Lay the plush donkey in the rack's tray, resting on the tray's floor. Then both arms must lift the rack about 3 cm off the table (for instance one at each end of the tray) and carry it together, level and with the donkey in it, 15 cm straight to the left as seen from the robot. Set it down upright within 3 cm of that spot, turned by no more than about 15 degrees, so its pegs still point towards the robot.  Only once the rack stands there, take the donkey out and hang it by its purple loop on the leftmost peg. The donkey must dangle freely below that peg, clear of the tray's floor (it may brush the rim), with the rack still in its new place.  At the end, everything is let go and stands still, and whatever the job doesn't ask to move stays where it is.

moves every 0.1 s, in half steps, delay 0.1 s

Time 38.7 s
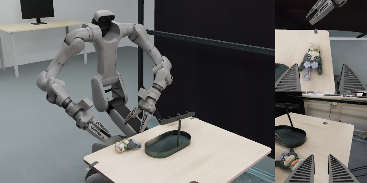C520 R463677583576558470463500407038e373644686 L491685626448571452433500574118e548622749 E500530

B522497500
B522497500
B522497500
B517498500
B513498500
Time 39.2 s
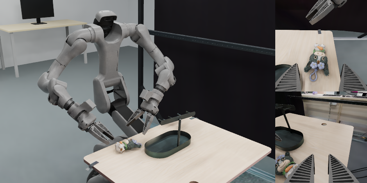C520 R466677578576558470463500407038e377644682 L495685621448571452433500574118e551622744 E500530

B508499500
hold
hold
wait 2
L487518491500502500500
L473534479502506501500
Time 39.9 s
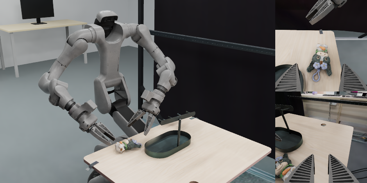C520 R468677576576558470463500407038e378644680 L496686619447571453433500574118e552622741 E500530

L464544472500506500500
L464542469500506500500
L474528478
L481520479
L483524480
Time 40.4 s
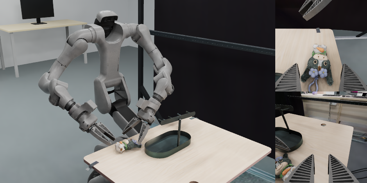C520 R468677576576558470463500407038e378644680 L488695614445571456436498577118e547622734 E500530

L480524483
L488514490
L489512491
L491514489
L491514489
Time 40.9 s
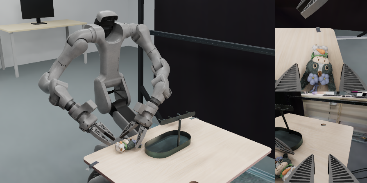C520 R468677576576558470463500407038e378644680 L485699611445571456436498577118e543623731 E500530

L494510492
L494510492
L494510492
L494510492
L495508493
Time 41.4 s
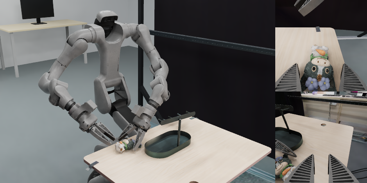C520 R468677576576558470463500407038e378644680 L483702609445571456436498577118e541623729 E500530

L498504496
hold
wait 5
L501500498500500500492
L501500498500500500492
L500500500500500500484
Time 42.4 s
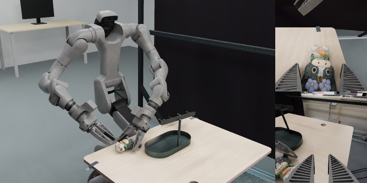C520 R468677576576558470463500407038e378644680 L482703609445571455436499577112e540623728 E500530

L500500500500500500484
L500500500500500500484
L500502500500500500484
L500502500500500500484
L500500500500500500484
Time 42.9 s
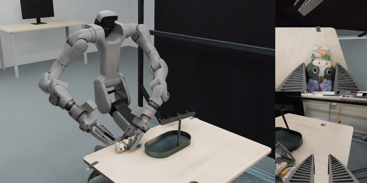C520 R468677576576558470463500407038e378644680 L482703609445571455436499577079e540623728 E500530

L499500502500500500484
L500500500500500500484
L502502501500500500492
L502502501500500500492
L500470500500500500492
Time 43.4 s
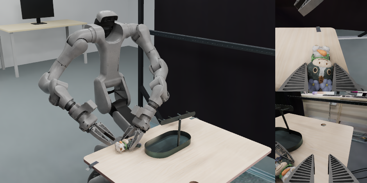C520 R468677576576558470463500407039e378644680 L482703608445571455436499577071e541622728 E500530

L500440500
L522420505500496500490
L541414511500494500490
L557438520502490501490
L564460523502490501490
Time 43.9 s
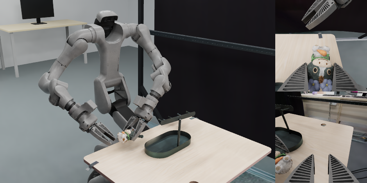C520 R468677576576558470463500407039e378644680 L487688610447571453434500575071e546621732 E500530

L566476527502490501490
L566488527502488501490
L569500527502488501490
L570506529502488501490
L570506529502488501490
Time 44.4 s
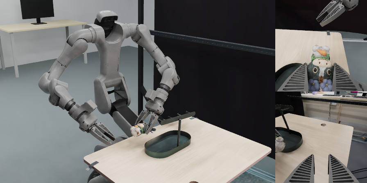C520 R468677576576558470463500407039e378644680 L504683615452571448427501568071e553621741 E500530

L569506530503488503490
L569506527503488503490
L569506527502488501490
L568508529502488501490
L563508528502490501490
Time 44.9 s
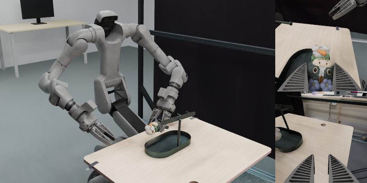C520 R468677576576558470463500407039e378644680 L522683620457571443420500560071e557622751 E500530

L540506518502494501490
L530502515500496503490
L528498513500496503490
L530500515500496503490
L522500511500496503490
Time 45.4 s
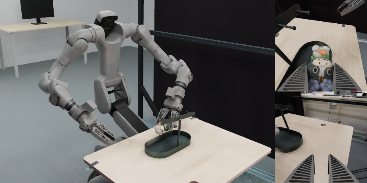C520 R468677576576558470463500407039e378644680 L533684624461571441417500555071e559622757 E500530

L518502510
L513500509500498500490
L510498506
L510498506500498503490
L512500505
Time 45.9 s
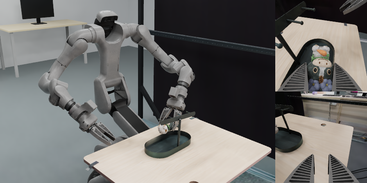C520 R468677576576558470463500407039e378644680 L538685626462571441416500554071e560622759 E500530

L510500506500498503490
L506498505
hold
L497498500
L497496500
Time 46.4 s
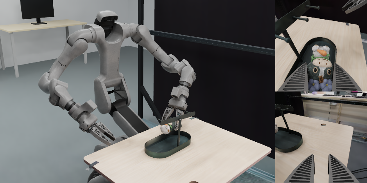C520 R468677576576558470463500407039e378644680 L540685627463571440415499552071e561622760 E500530

L496496502
L497496500
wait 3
L502526486
L502552470
L502542476
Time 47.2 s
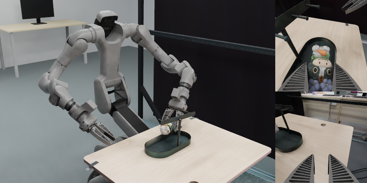C520 R468677576576558470463500407039e378644680 L540688626461570440415498553070e560622759 E500530

L501532474
L499534470
L495534472
L495524475
L494518479
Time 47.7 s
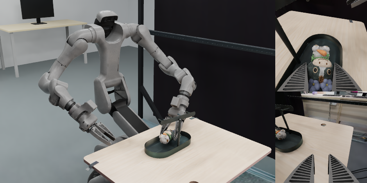C520 R468677576576558470463500407039e378644680 L539697620461570440415498553070e557623753 E500530

L493514481
L496512483
L499508489
L502506491
L505510491
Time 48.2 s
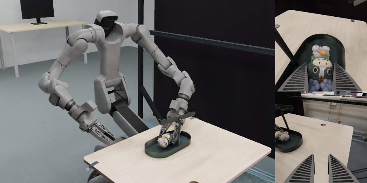C520 R468677576576558470463500407039e378644680 L537700617461570440415498553070e555624749 E500530

L506512490
L508512488
L506510490
L505506494
L505502497
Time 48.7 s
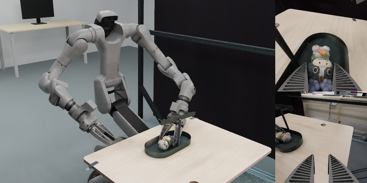C520 R468677576576558470463500407039e378644680 L537702615461570440415498553070e555623747 E500530

L505502497
L505502497
L504502498
hold
hold
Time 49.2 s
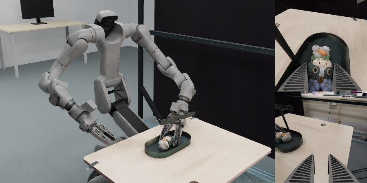C520 R468677576576558470463500407039e378644680 L538702615462570440415498553070e555623747 E500530

hold
L500500500500500497517
L500498500500500500517
L505492512500496500513
L510482522
L517470538499492502500
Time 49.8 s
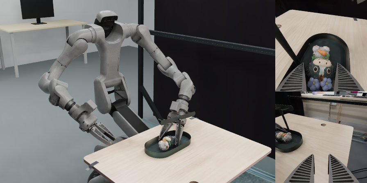C520 R468677576576558470463500407039e378644680 L539700615463570439414500552085e555624749 E500530

L525462551499488502500
L519476545502490501500
R523506507 L523486538499486502500
R546514511 L530486533496478502500
R564518515 L530498533496472502500
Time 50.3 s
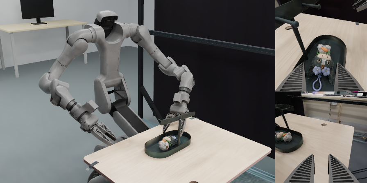C520 R470678577576558470463500407039e379644680 L546692623470568434409501542085e557627761 E500530

R568516513 L524506531496470505500
R559510511 L516510524496476505500
R560510509 L513510522496478505500
R566514512 L522506521495474503500
R562512514 L517508520497476503500
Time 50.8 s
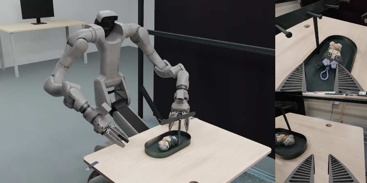C520 R486683581576558470463500407039e386648680 L555691628487564425402502519085e550636773 E500530

R562510511 L514508520497478503500
R566514512 L524504518495474503500
R562512511 L521506518495476503500
R560512509 L520508520496476505500
R566516512 L527506521496472502500
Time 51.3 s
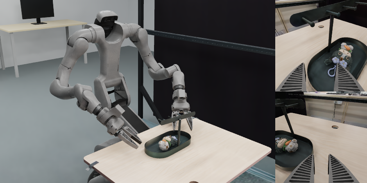C520 R501687585576558470463500407039e395651681 L562691632502561421400501498085e540644779 E500530

R562514511 L521506518496476502500
R560520507 L518510513495478503500
R557526504 L523512510496478502500
R547520501 L515510505496482502500
R532518493 L508518494499490502500
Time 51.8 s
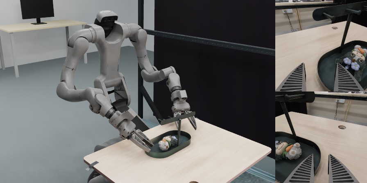C520 R515693588575558470463501407039e404653681 L568692635518558420403500477085e529650780 E500530

R525520490 L507526485
R521518491 L509526484
R516512493 L509514487
R514510493 L506512487
R511508493 L506510487
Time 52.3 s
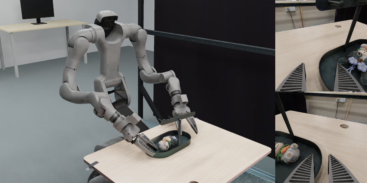C520 R520698587576558470463501407039e408653681 L570698633520558421403499475085e527651778 E500530

R510506495 L505508488
R511506496 L503506490
R511506496 L503506490
R510504495 L505506491
R510504495 L505504491
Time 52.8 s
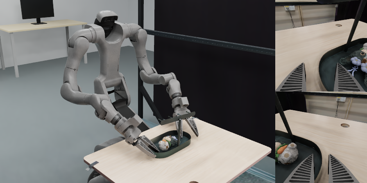C520 R522700586576558470463501407039e409653680 L570701631520558421403499475085e527651776 E500530

R508502497 L502500494
R505498497 L501498496
R504498498
R503498500
L501496498
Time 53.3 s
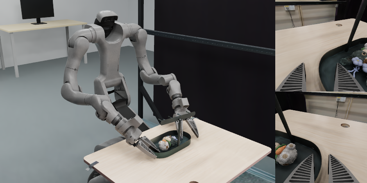C520 R522701585576558470463501407039e410653680 L571702630520558421403499474085e527651776 E500530

L501496498
hold
R502500501498500499462 L501498498498500499460
R500500500500500500462 L500498500498500499460
R499502502500500500481 L499502502500500500460
R499504502500500500495 L499504502500500500460
R497504500500500500495 L500504503500500500466
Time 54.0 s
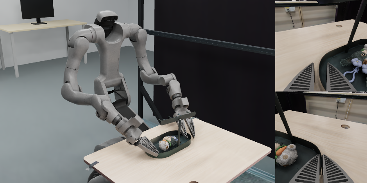C520 R523700585576557469463500407005e410653680 L571701629521557421403499474021e527651776 E500530

R497502500500500500495 L499502502500500500491
L496502502500502503495
L497502500500502503495
L497502500502500501495
R500486500 L497486500
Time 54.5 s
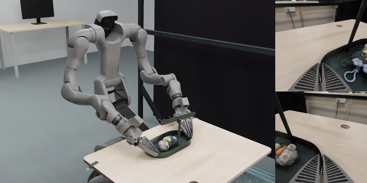C520 R523700585576557469463500407005e410653680 L571701630521557420403499475005e528651776 E500530

R500470500 L497470500
R501456498 L500456497
R504448495 L502446494
R504462495 L505462494
R504478495 L504478493
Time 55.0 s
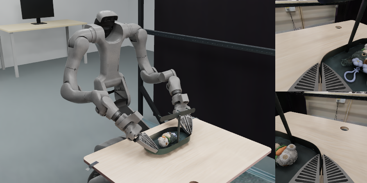C520 R522695586575558470463500407005e410653679 L570695631520559422403499474005e528650775 E500530

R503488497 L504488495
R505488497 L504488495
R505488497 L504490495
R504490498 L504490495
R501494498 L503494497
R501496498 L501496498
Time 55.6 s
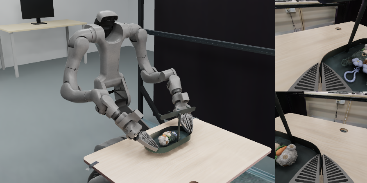C520 R522693586576558469463500407005e410652679 L571694630521558421403499474005e529650775 E500530

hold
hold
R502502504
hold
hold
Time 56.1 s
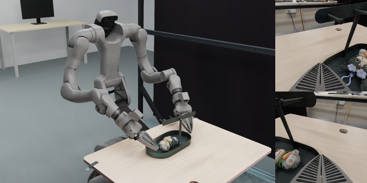C520 R523692585576557469463500407000e410652679 L571693630521558421403499474000e529650775 E500530

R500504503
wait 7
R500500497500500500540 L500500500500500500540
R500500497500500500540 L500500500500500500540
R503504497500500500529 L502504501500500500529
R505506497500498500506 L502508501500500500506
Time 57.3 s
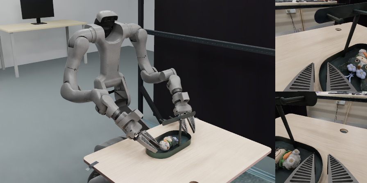C520 R523693586576557470463500407036e410652679 L571693630521558421403499474036e529650775 E500530

R507514495 L502520501
R508518494 L503526503
R507520495 L502526504
R504508495 L502516504
R501506496 L500514503
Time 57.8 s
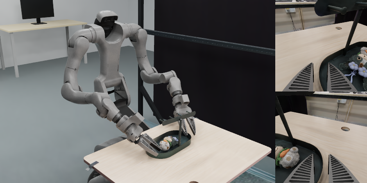C520 R524697585576558470464500407039e411652679 L571697630520557421403499474038e528650775 E500530

R501508496 L502514504
R501512498 L502518504
R501512498 L503518503
R501512498 L503516503
R498512499 L505514504
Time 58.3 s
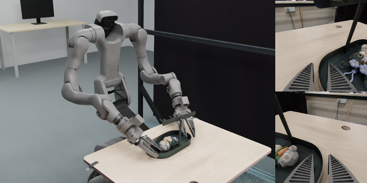C520 R524699585576557470464500407039e411652679 L571700630520557421403499475038e528651776 E500530

R498508499 L505510504
R498504499 L503506503
L503504503
L505504504
L505502504
L505504504
L503502503
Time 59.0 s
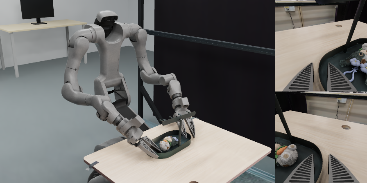C520 R524700585576557470464500407039e411652679 L571701630520557421403499475038e528651776 E500530

hold
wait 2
R500502500500500500461 L502502501500498500462
R500502500500500500461 L502500501500498500462
R500500500500500500481 L500500500499500502480
L498498499499500502495
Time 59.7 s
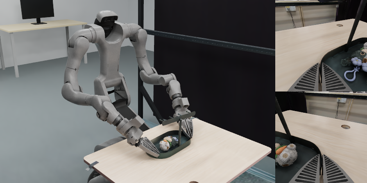C520 R524701585576557470463500407005e411652679 L571701630521558421404499474005e527651776 E500530

L498498499500500500495
L498498499500500500495
R500484500 L498484499
R500468500 L498468499
R501454498 L498454496
R503450497 L500450494
